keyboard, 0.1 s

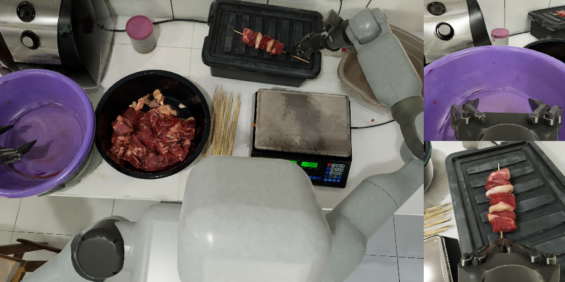R 266 985 640, -51 82 25, 45 1 89, 3. L -552 909 315, 43 59 69, 85 0 -53, 89. Camera 1141, 0 95 31, 100 0 0

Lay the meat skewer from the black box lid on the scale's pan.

R> r3 x3 L> d8 w1 e1
